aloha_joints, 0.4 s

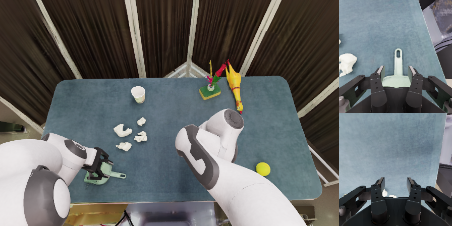R joints -4 -23 22 -160 42 140 40, 364 -102 195, 6 33 -94, -98 19 0, 46. L joints -13 1 28 -160 -43 138 109, 310 261 67, -9 -49 -87, -98 19 0, 48. Camera 58 -17 1074, 47 -1 -88, -1 -100 0
[-0.222, 0.018, 0.483, -2.788, -0.754, 2.410, 1.906, 0.56, -0.077, -0.399, 0.377, -2.790, 0.736, 2.438, 0.692, 0.54]

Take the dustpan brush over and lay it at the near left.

[-0.164, -0.194, 0.499, -2.782, -0.483, 2.282, 1.668, 0.56, -0.077, -0.399, 0.377, -2.790, 0.736, 2.438, 0.692, 0.54]
